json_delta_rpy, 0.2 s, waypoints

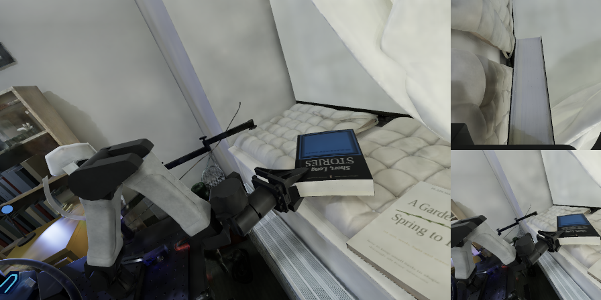R 538 -21 130, 90 43 -2, 4 -3 100, 43. Camera 400 -387 457, -1 91 -42, 90 -17 -39

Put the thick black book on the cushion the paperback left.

{"arm": {"position": {"x": 1.8, "y": -0.2, "z": 4.9}, "rotation": {"roll": -0.7, "pitch": -0.9, "yaw": -0.1}, "grip": 0.00}}
